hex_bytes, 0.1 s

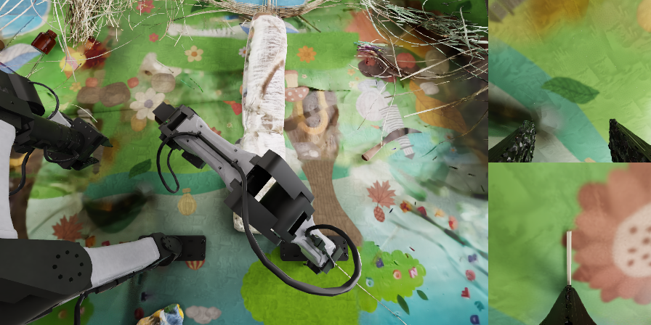R -114 621 138, 5 100 -3, 60 -1 80, 0. L -371 496 120, -1 100 1, 61 0 79, 52. Camera 635, 1 98 18, 100 -1 0

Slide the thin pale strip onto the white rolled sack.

8098017FF800800800FFF80080080080080080074E
